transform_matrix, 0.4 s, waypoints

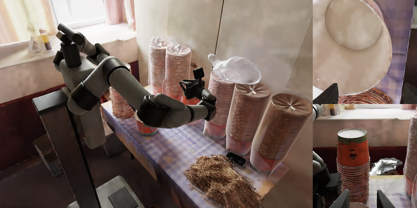R 408 -200 474, 1 100 0, 100 -1 0, 23. L 299 45 224, 16 1 -99, -99 1 -16, 53. Camera -225 -815 991, 49 64 -59, 79 -61 0
right matrix: 0.004 1.000 0.007 0.408 0.001 -0.007 1.000 -0.200 1.000 -0.004 -0.001 0.474; gripper: 0.023
left matrix: -0.004 -0.986 0.164 0.299 -1.000 0.005 0.005 0.045 -0.006 -0.164 -0.986 0.224; gripper: 0.053

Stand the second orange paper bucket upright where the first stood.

right matrix: 0.002 1.000 0.006 0.407 -0.002 -0.006 1.000 -0.200 1.000 -0.002 0.002 0.474; gripper: 0.025
left matrix: -0.002 -0.986 0.166 0.297 -1.000 0.003 0.004 0.046 -0.005 -0.166 -0.986 0.230; gripper: 0.054
